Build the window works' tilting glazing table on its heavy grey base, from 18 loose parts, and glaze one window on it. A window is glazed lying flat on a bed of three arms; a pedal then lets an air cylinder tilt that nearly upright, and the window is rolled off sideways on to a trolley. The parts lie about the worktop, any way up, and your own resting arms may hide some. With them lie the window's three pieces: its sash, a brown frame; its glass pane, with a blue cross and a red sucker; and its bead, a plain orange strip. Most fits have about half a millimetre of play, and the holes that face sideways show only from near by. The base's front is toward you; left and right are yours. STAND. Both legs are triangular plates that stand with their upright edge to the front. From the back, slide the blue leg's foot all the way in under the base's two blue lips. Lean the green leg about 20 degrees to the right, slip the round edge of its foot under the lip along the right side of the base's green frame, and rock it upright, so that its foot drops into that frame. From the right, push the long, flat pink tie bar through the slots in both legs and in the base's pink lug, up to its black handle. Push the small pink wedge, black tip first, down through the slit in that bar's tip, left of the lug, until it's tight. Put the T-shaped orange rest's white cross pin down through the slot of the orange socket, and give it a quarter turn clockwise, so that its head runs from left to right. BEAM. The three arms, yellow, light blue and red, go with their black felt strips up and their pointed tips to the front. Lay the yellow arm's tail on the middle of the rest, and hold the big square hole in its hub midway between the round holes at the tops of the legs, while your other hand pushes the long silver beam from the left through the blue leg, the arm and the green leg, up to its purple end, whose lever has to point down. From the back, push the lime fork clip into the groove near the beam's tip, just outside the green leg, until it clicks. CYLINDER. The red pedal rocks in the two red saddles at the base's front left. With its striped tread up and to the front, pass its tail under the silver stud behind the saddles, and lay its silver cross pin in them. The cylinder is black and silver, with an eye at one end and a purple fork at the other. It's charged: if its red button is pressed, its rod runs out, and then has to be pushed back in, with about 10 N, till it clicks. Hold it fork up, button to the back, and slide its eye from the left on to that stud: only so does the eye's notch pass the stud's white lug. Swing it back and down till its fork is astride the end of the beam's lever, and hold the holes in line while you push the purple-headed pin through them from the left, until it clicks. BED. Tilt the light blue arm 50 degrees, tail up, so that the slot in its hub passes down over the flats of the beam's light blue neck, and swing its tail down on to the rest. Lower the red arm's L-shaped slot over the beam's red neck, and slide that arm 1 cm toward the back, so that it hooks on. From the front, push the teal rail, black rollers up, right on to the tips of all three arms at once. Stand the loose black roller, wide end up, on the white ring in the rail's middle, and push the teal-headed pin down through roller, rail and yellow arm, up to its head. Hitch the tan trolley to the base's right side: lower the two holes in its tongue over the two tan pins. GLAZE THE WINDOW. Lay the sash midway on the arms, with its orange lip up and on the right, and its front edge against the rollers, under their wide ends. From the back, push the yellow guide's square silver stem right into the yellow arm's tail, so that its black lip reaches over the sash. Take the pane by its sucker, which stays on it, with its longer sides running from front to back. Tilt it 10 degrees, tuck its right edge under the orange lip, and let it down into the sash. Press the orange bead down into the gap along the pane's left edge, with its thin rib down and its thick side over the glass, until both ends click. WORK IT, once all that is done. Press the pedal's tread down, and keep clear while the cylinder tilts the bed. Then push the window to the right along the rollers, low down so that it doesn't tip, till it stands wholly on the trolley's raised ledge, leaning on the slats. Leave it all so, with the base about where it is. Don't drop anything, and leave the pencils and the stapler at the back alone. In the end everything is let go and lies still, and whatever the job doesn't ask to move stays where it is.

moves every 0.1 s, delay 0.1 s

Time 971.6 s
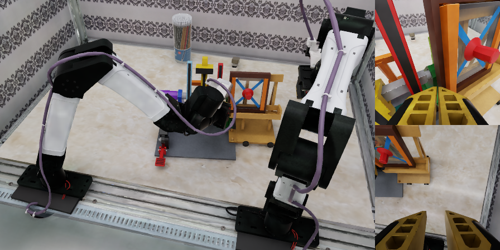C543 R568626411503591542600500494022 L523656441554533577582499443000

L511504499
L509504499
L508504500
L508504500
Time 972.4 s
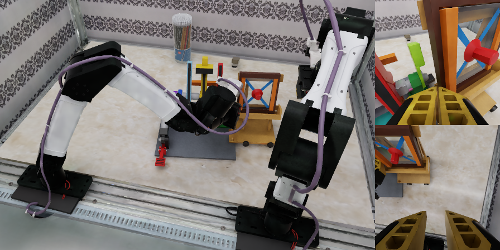C543 R568626411503591542600500494022 L529655441553533578583499444000

L504505500
L502505500
L501505500
L501505499
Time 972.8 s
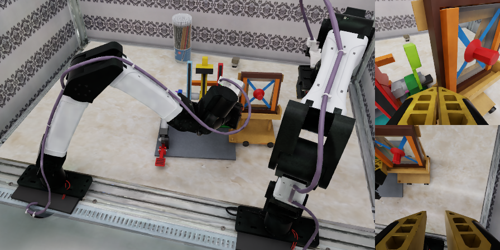C543 R568626411503591542600500494022 L529656441553534578583499444000

L502505499
L501505499
L501504499
hold
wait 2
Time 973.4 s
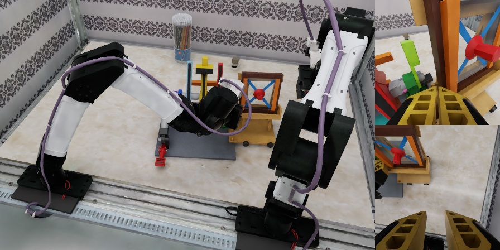C543 R568626411503591542600500494022 L530657441553534577582500443000

L493499494
L486497490
L475490482500499501500
L467478477
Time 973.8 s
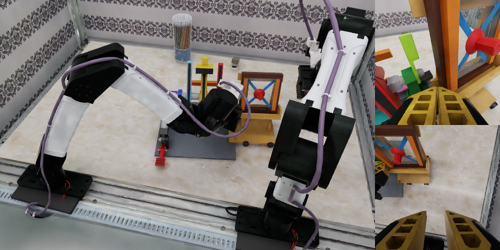C543 R568626411503591542600499494022 L529658440554535577582500443000

L471478481
L469472483501497499500
L464469486502495498500
L464473488502495499500
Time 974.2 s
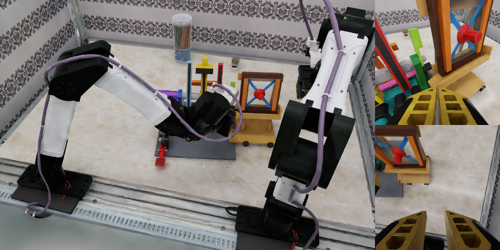C543 R568626411503591542600499494022 L523655432555538574580500440000

L466471487502495498500
L469473490502495498500
L471479493502495499500
L472479494503495499500
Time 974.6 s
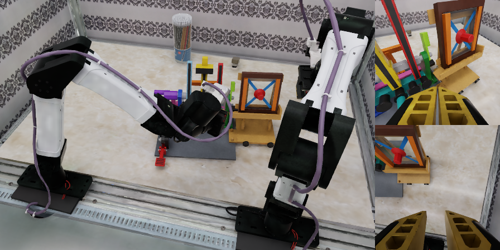C543 R568626411503591542600499494022 L516649425556537574580499440000

L472479494503495499500
L472479494503495499500
L474478495503496498500
L476481497502495498500
